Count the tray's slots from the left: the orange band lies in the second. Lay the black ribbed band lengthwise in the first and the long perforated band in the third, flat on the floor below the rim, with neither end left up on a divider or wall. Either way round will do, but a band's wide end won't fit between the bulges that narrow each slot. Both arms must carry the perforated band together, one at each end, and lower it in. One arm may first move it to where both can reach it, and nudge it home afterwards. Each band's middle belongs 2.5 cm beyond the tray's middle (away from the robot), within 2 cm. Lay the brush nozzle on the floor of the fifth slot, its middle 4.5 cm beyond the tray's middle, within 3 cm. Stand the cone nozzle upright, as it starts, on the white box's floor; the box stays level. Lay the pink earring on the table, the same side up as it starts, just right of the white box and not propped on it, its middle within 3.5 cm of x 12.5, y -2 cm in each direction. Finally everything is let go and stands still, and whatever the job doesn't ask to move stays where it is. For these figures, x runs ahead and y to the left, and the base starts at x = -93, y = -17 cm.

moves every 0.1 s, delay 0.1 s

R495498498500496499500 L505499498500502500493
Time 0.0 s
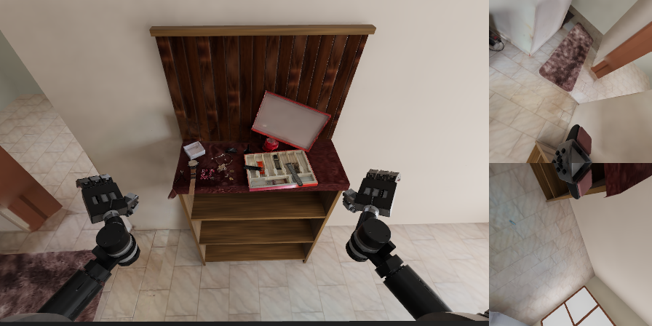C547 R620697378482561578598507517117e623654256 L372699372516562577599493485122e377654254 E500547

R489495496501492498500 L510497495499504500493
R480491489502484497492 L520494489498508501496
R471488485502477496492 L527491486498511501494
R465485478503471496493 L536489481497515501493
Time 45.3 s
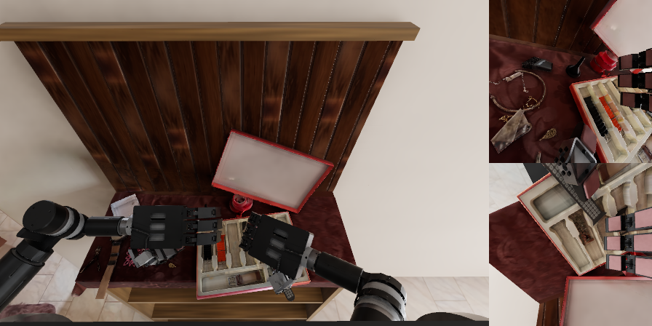C547 R523669318447583480485514598063e599654226 L461668330551573454428507431087e350641263 E500547

R504499491503480499500
R507501490504477498500
R507502490504475499500
R508502490503476499495
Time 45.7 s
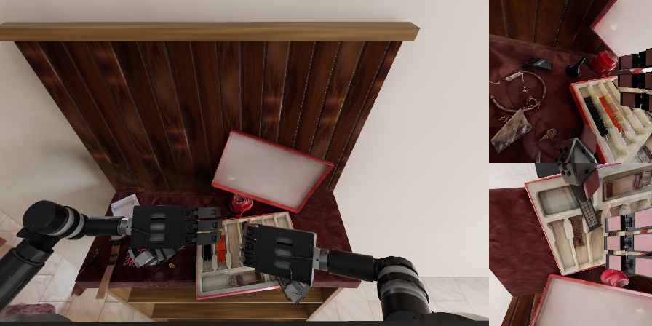C547 R524668312458584467450509586063e619655243 L461668330551573454428507431087e350641263 E500547

R508502491503477499495e534491536
R507502491503478500500
R506502491502479501500
R507502490503477501494
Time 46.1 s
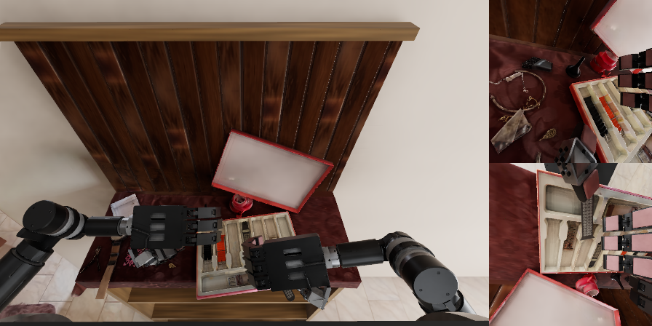C547 R526669307471586458423505564058e632651259 L461668330551573454428507431087e350641263 E500547

R508502489503475501494
R509502489502473502500
R509502488502472502500
R508501490502475502494
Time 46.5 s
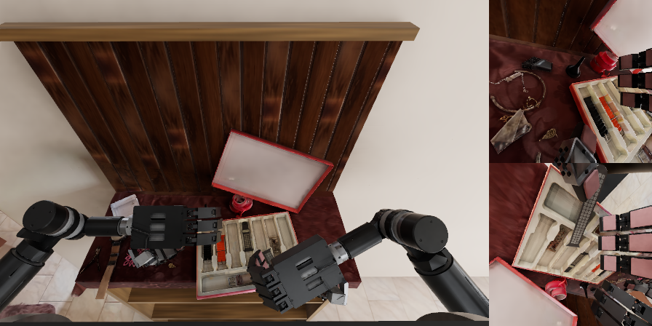C547 R530670301487587453404501527052e636646272 L461668330551573454428507431087e350641263 E500547

R507501491502477502494
R505501493501484501500
R502500496501490501500
R501500498501495501500e501495509
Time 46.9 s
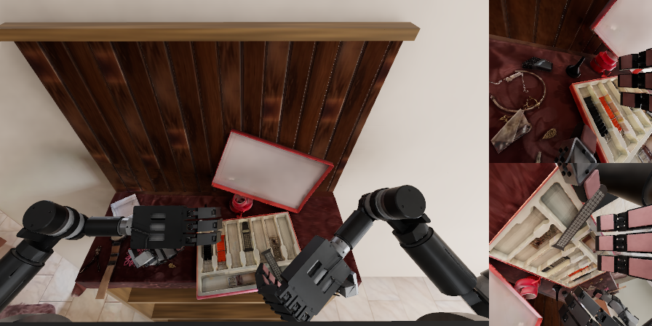C547 R532670298497588453400498502047e634642281 L461668330551573454428507431087e350641263 E500547

Re503497505
hold
hold
hold
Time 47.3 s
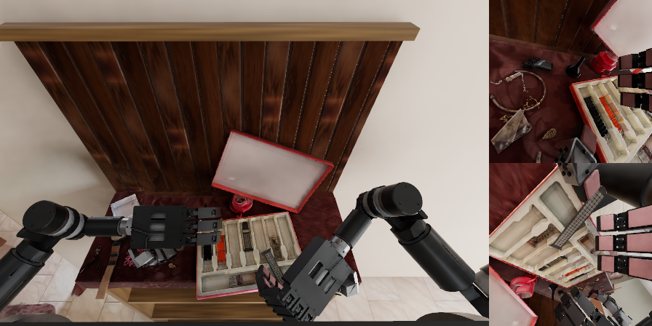C547 R532670298497588453400498501047e634641283 L461668330551573454428507431087e350641263 E500547

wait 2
R499503499500499500500
R498506498501498499500
R498510497502497499500
R497513496502497499500
R498513497
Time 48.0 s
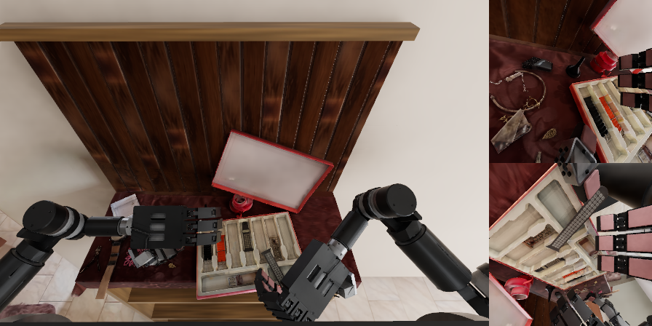C547 R531674297500589455400499497047e633641283 L461668330551573454428507431087e350641263 E500547

R499512498501499500500
R500509499501499500495
R500506499500499499495
R500504499501500499500
